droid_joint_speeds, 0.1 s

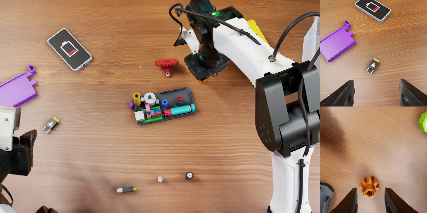R joints 21 128 98 -59 1 -10, 399 -99 33, 2 0 -100, 50 -87 1, 27. L joints 43 41 40 -56 34 41, 200 307 185, 70 -10 -70, -14 -99 1, 44. Camera 19 35 906, 31 -2 -95, -1 -100 1

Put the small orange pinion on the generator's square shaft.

[0.00, 0.00, -0.02, 0.00, 0.00, 0.00, 0.71, 0.00, 0.00, 0.00, 0.00, 0.00, 0.00, 0.54]
